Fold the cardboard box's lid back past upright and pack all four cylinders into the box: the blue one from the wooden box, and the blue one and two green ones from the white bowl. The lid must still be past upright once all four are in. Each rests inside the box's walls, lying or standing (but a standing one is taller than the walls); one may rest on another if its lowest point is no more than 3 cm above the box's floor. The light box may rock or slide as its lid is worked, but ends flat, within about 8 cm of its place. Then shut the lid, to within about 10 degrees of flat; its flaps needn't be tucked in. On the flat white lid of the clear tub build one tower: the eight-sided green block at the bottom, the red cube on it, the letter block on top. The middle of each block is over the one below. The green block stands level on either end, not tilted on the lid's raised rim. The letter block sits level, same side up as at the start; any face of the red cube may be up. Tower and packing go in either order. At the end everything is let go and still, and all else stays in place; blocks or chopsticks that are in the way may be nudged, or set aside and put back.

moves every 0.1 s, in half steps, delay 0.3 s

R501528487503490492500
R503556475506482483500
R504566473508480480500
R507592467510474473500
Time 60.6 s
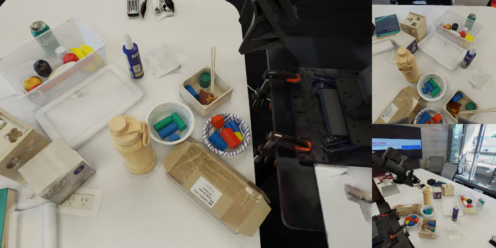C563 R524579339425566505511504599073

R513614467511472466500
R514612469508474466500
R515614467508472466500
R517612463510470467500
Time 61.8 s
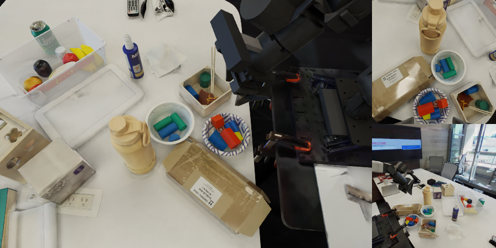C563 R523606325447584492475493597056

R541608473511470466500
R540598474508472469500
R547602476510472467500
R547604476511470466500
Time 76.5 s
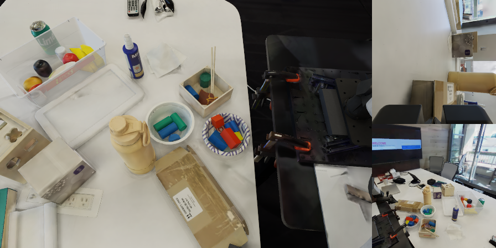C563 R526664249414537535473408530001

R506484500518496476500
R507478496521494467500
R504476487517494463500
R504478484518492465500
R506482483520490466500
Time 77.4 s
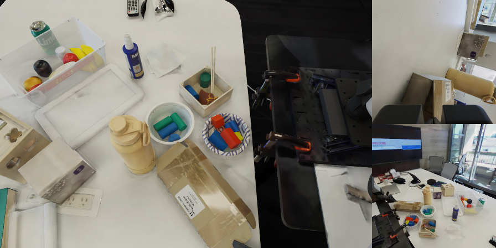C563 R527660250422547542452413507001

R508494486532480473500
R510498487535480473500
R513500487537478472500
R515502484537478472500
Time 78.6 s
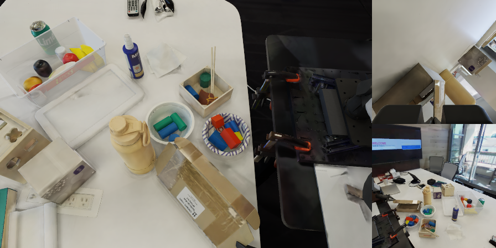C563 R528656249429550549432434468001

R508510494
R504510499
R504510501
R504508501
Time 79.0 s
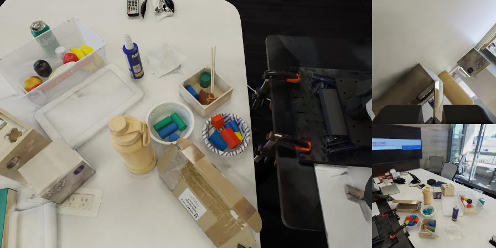C563 R528656247428551548432436466001

R503508503
R503508503
R503506503
R503506503
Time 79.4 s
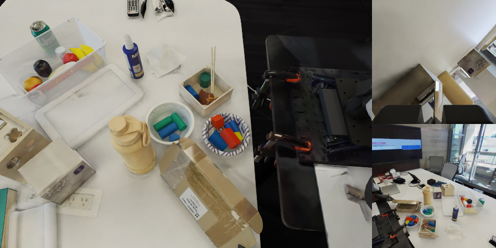C563 R529656247429551548431436466001

R501504504511494489499
R500500506523488480499
R500496506532482473499
R499494507538480470499
R496494504541478470498
R493494504541476470498
R492496503542474469498
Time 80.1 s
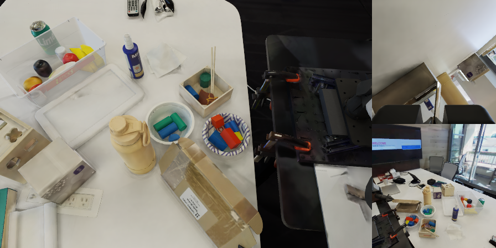C563 R529657247430552549428446456002

R493498504542474466498
R494498503542474466498
R494500503542476463498
R496502501541476462498
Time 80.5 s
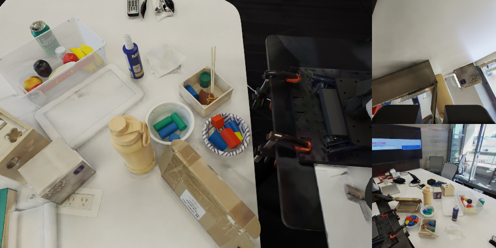C563 R528656246432553551428465439002

R494504500539476463498
R494506497538474462498
R496508496538474459498
R497510494537474457498
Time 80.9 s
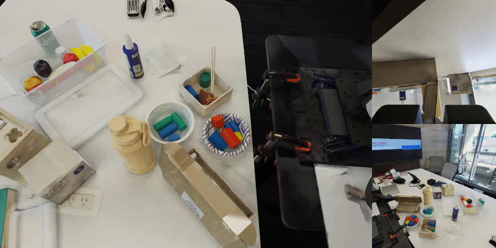C563 R528656244434553553433490426003

R500512494535474456498
R501514496535474456498
R503516494537474455498
R503516500527482465498
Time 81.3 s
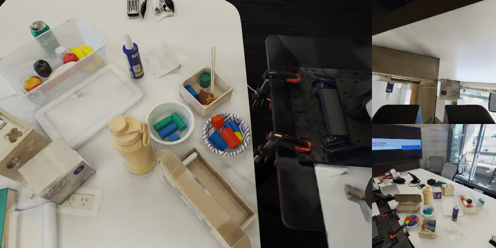C563 R527656242435554553442511419003

R503514506517490477498
R500512511513496487499
R497508514510498493500
R497506514507500496500
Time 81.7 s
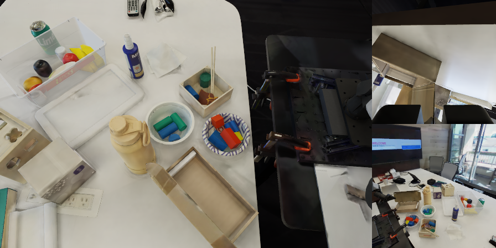C563 R528658239439558554458533416001

R497506514506500497500
R497506514506500497500
R497506514506500497500
R499506516
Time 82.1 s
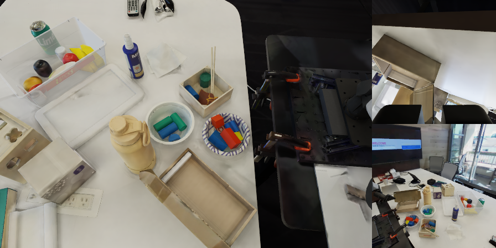C563 R528658239440559554460537416001

R497506517
R497506517
R497504517
R497504517
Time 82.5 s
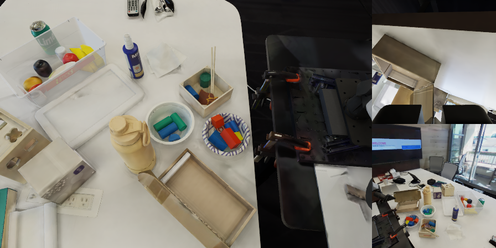C563 R528658239440559554461537416001

R499504516
R499506516
R500504514
R500504514
R500504514504502499534
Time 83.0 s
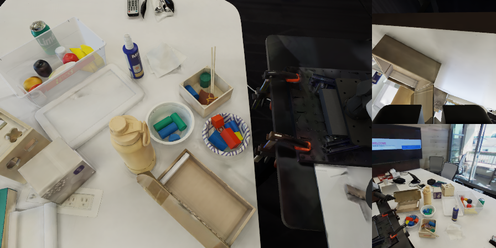C563 R528658239440559554461538416001

R500504514504502499534
R494498511503502503525
R486482503501498510500
R483474497501498513500
R482472496501498513500
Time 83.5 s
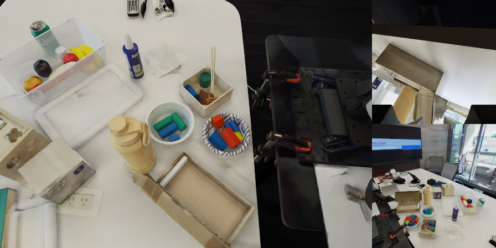C563 R531662241445562555462540417033

R483472494500498511500
R486476494497498508500
R511472483484510507500
R537468474473520507500
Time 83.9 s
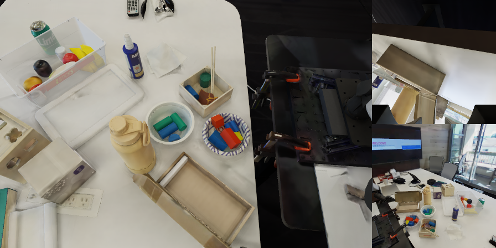C563 R530662242444560556462541417034

R554464463460530509500
R565468455451534507500
R575470453449536506500
R578470459449538503500
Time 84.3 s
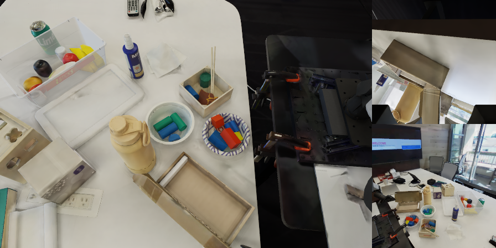C563 R530659242444560558457538418034

R576466457448540504500
R576462454445540504500
R559444463445542504500
R544428473445542504500
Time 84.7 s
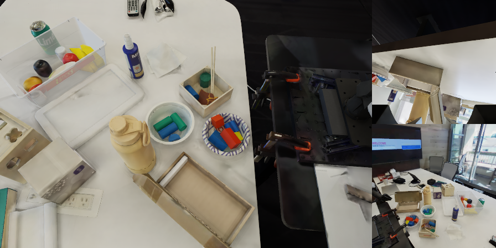C563 R539656237450568554443521421034

R506404500448544504500
R476390527451546504500
R452390548456548502500
R441394560459548502500
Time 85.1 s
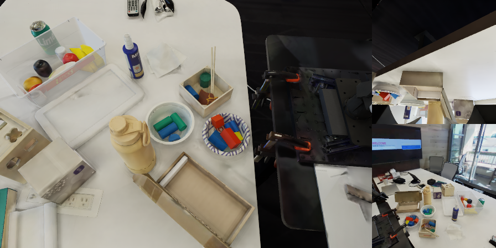C563 R546649234456577547429503430034

R446406560460544500500
R455414557460542500500
R463438557462538499500
R469460560465534499500
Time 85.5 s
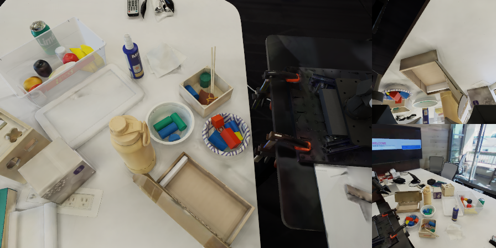C563 R535631243464584540414487450034

R482478552470528496500
R489496557473526496500
R490508558472526497500
R492510562473526496500
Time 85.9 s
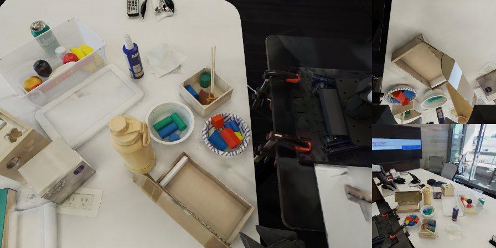C563 R525621255469589532407478472034

R489508568472526497500
R488506567470526499500
R489506562472524500500
R487506561472526500500
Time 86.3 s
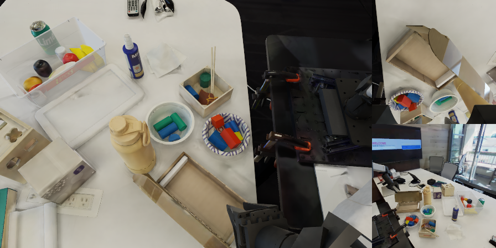C563 R520624267473593526404475489034

R486510562470526499500
R487510561470524499500
R486510562469524500539
R486510559469524500539
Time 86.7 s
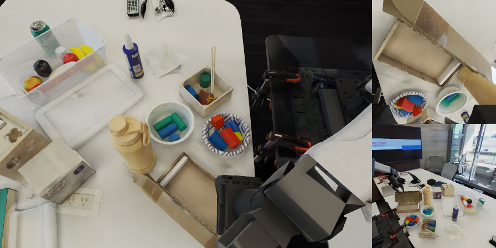C563 R515627281475595520404473507034

R487510555470522502524
R485510555470522502500
R485512555470522502500
R483510554470522502500
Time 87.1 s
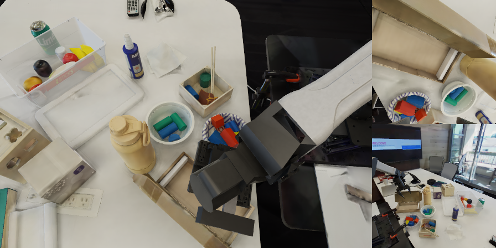C563 R511630295476596512407473525072

R483510554470522502500
R480508554469522503500
R480508551469520503500
R480512551469520503500
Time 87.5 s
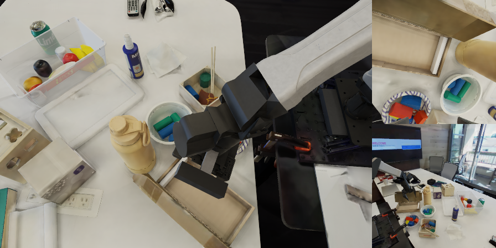C563 R506634309476597505413476542072

R480518551469520503500
R482522547470520502500
R483530548470522499500
R479536550467522499500
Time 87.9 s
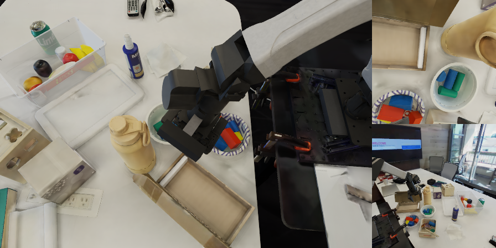C563 R502635321473596499420479556072

R472536548469522500500
R462534547470522504500
R456530538470520507500
R461530528472518506500
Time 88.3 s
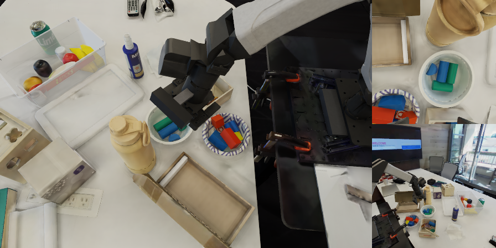C563 R500640336472596491431487571072

R472536509479510501500
R479536493484504501500
R483534483489500500500
R483528480490498501500
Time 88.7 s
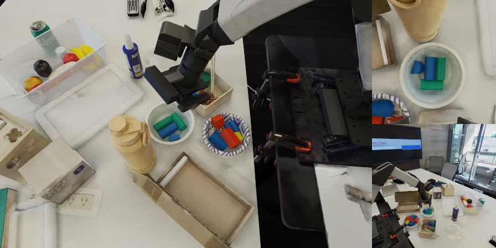C563 R497645345470594485440493580072

R483524483493498501500
R482520485493498501500
R483518486493498501500
R482518487493498501500
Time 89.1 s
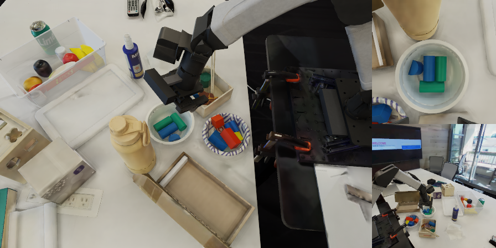C563 R496652347471594482442497581072

R482518487494500503500
R482514487493500504500
R484510487493498504500
R486506486494498503500
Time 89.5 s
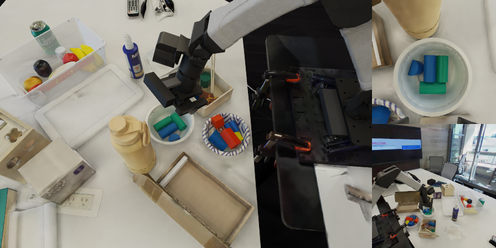C563 R496655347472594482442499581072

R487506487494498503500
R487506487494498503500
R487506487494498503500
R490504487
R490500490
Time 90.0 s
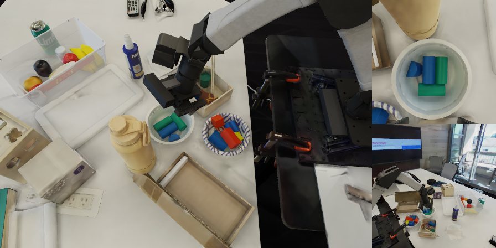C563 R495655347472594481442498581072

R494498494
R494498497
hold
hold
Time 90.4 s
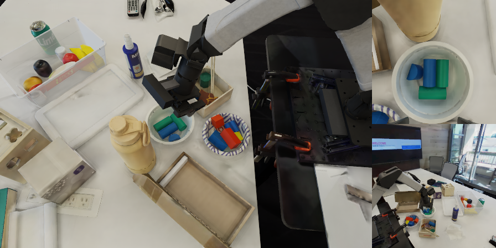C563 R494656346471593479441500581072

hold
hold
R491522494496500501500
R479542490493500507500
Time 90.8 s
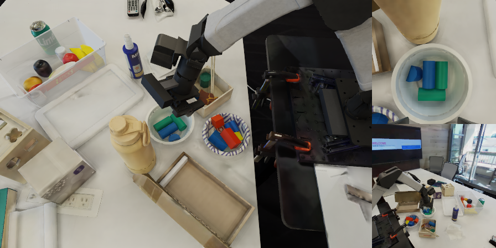C563 R494656346470593479441500581072

R476558485489500509500
R484558482489500506500
R493540484490500501500
R494528486492500503500
R490524487493500504500
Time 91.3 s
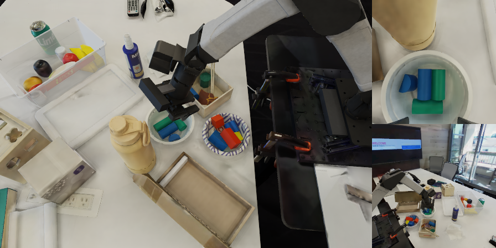C563 R490661345466591477442498581072

R493514490494500503500
R507518493
R508518494497500497500
R513518496
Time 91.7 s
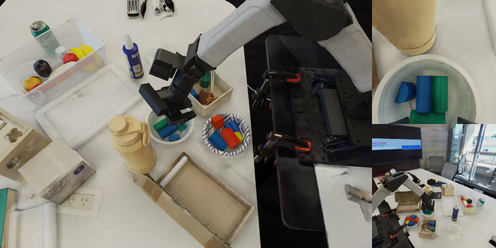C563 R487668343463589473442500581072

R514516497
R516518496499500493500
R521522496499500493500
R521524496499500490500
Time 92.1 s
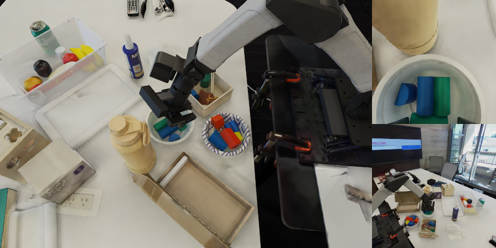C563 R487670342463589472442501581072

R520520497499500493500
R516514496500500494500
R513508499
R513508499
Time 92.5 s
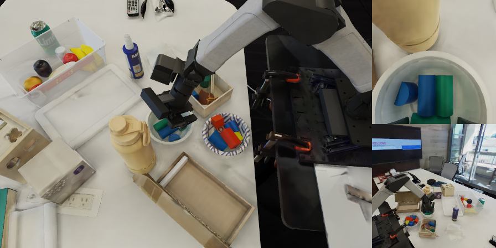C563 R488672342464589472442503581072

R513508499
R513508499
R513508499
R513508499
R513508499
R511508497
R511508497
R510508499
R511506500
R510506501
R510506501
R508504500
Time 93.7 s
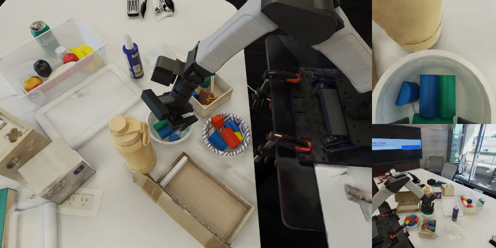C563 R489673342465589471442503581072

R507504501
R507504501
R506504500
R506502500500500497474
R504502501499500499474
R496500501500500500488
R497498503501500501491
R494498503500500503491
R496498501500500503491
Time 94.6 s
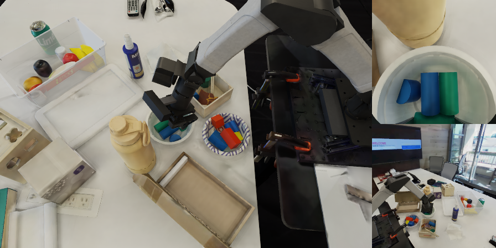C563 R491674341467590471442505581055

R479460504501500510490
R462420507503500517490
R453392507503500523490
R443364509503498528490
R429340509503498537490
R438364506503498534490
R442364504503498534490
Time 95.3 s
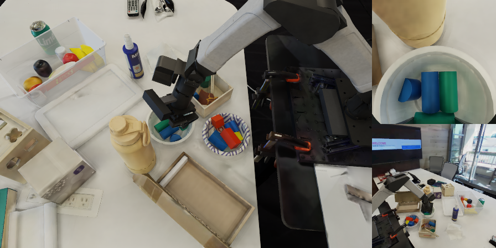C563 R491671342467590472442504581055

R479396482500496525490
R511416460496494521490
R529432445493492518490
R535440433490490516490
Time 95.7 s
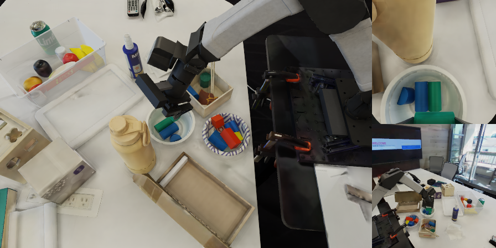C563 R485657343458587473442497582055

R534442429490490516490
R531438429489492517490
R522440424487492518490
R518444419487492518490
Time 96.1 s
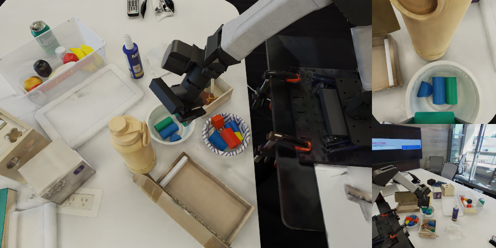C563 R495655335458586471440498580055

R515450417486492517490
R508464412486492514490
R498474411486492511490
R494482410486494509490
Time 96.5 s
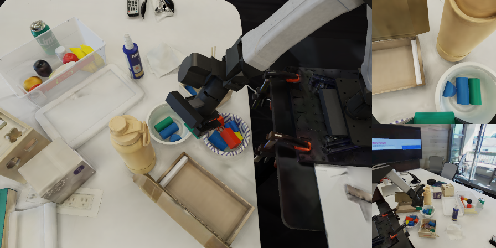C563 R504654324458584466437499577055

R490480434489496509490
R477484435487498510490
R463488429489496511490
R453492417489496511490
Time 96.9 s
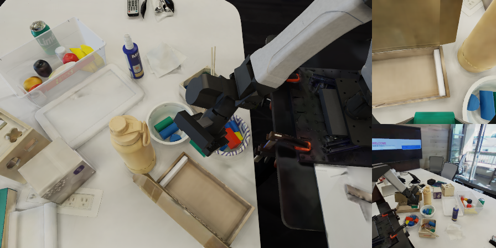C563 R506655311458582461433501574055

R453484431490496510490
R442478431489498514490
R436480425489498517490
R437490415487496516490
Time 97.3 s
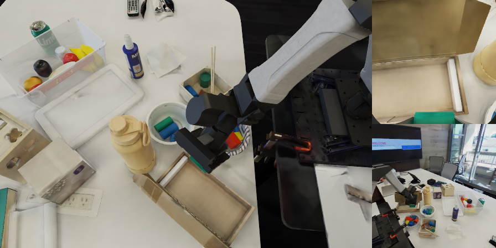C563 R507659301460581457431504572055

R452508421489496511490
R456516439489498511490
R457514458492500511490
R463508472493500510490
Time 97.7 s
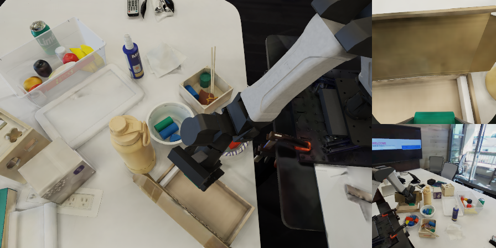C563 R502663290459578453429505571055

R463498478494500511490
R463490480493500513490
R463486480494500514490
R466486480494498511490
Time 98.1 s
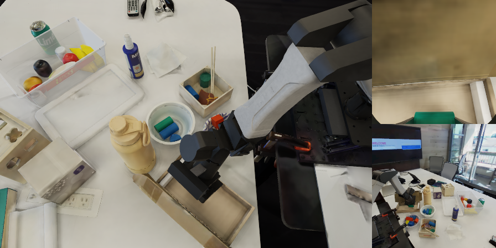C563 R503671287460578452429507570055

R470488482496498510490
R470488482494498511490
R467486482494498511490
R472490483496498510490
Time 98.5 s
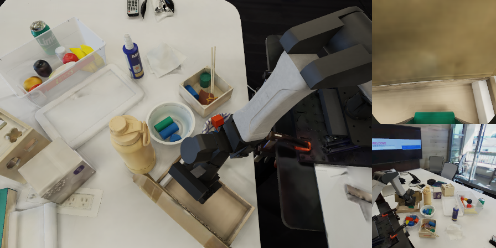C563 R503674287459578452430507571055

R474488483494498509490
R476488485496498507490
R477488486496498507490
R477488486496498507490
